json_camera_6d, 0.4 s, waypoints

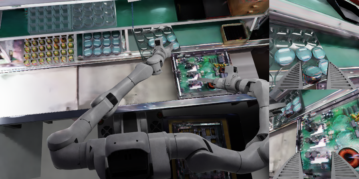R 425 -57 1246, -42 -14 90, 89 13 44, 81. L 204 -288 1329, 31 -49 82, 92 -5 -38, 70. Camera 1252, -2 -32 -95
{"right": {"position": [0.425, -0.057, 1.246], "rotation": [0.175, -0.982, -0.074, 0.891, 0.126, 0.437], "gripper": 0.081}, "left": {"position": [0.204, -0.288, 1.329], "rotation": [-0.226, -0.872, -0.435, 0.925, -0.052, -0.377], "gripper": 0.070}}

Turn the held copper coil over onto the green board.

{"right": {"position": [0.425, -0.057, 1.246], "rotation": [0.176, -0.982, -0.073, 0.890, 0.127, 0.438], "gripper": 0.082}, "left": {"position": [0.198, -0.294, 1.334], "rotation": [-0.247, -0.868, -0.431, 0.928, -0.085, -0.362], "gripper": 0.071}}
